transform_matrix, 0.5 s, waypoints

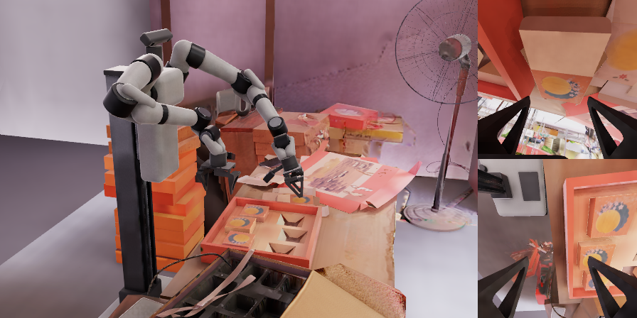R 304 -183 135, 0 0 -100, 100 -1 0, 89. L 539 19 76, 41 -9 -91, -21 96 -19, 89. Camera 906 -1661 824, -32 88 -34, 94 34 0
right matrix: 0.014 1.000 0.002 0.304 1.000 -0.014 0.002 -0.183 0.002 0.002 -1.000 0.135; gripper: 0.089
left matrix: -0.889 -0.209 0.408 0.539 -0.267 0.959 -0.092 0.019 -0.372 -0.191 -0.908 0.076; gripper: 0.089

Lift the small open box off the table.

right matrix: 0.013 1.000 0.002 0.306 1.000 -0.013 0.003 -0.183 0.003 0.002 -1.000 0.136
left matrix: -0.894 -0.228 0.386 0.534 -0.272 0.960 -0.062 0.022 -0.357 -0.161 -0.920 0.065
